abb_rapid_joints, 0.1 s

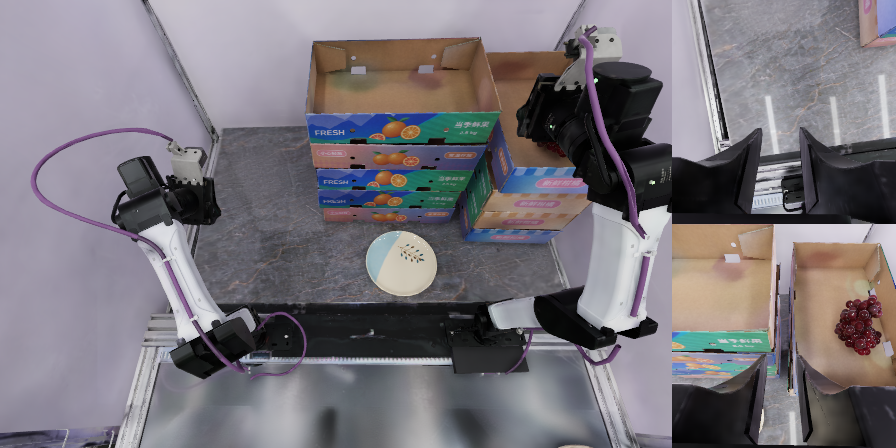R joints 12 78 130 -70 15 4, 284 -286 518, 96 -5 -29, -5 -100 1, 29. L joints 29 64 84 -72 25 29, 235 369 304, 68 -12 -72, -16 -99 1, 36. Camera -180 47 955, 49 3 -87, -1 -100 -5
T_ROB_R: MoveAbsJ [12.1,77.7,130.2,-70.4,15.2,3.9], vmax, fine, tool0;
T_ROB_R: g_MoveTo 29.4;
T_ROB_L: MoveAbsJ [28.8,64.1,83.6,-71.7,25.4,28.9], vmax, fine, tool0;
T_ROB_L: g_MoveTo 35.9;

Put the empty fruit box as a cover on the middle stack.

T_ROB_R: MoveAbsJ [13.7,75.5,131.0,-72.2,17.1,5.0], vmax, fine, tool0;
T_ROB_R: g_MoveTo 30.0;
T_ROB_L: g_MoveTo 35.5;
